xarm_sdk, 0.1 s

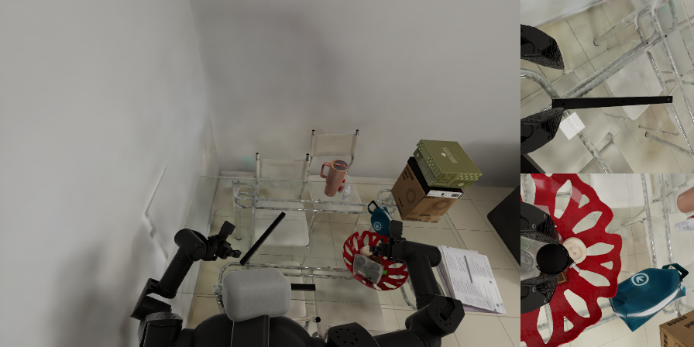R 530 -577 146, 47 -7 -88, -15 -99 -1, 42. L 500 131 135, 47 -32 -82, -55 -83 1, 55. Camera -119 -22 1303, 70 3 -71, 6 -100 1
right.set_servo_cartesian([529.6, -577.4, 145.9, -179.5, -28.6, -9.1])
right.set_gripper_position(386)
left.set_servo_cartesian([499.6, 131.3, 134.9, 179.6, -34.9, -33.3])
left.set_gripper_position(504)

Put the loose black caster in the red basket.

right.set_servo_cartesian([527.5, -600.0, 122.6, -179.6, -28.1, -10.0])
right.set_gripper_position(0)
left.set_servo_cartesian([499.7, 131.3, 135.0, 179.6, -34.9, -33.3])
left.set_gripper_position(506)
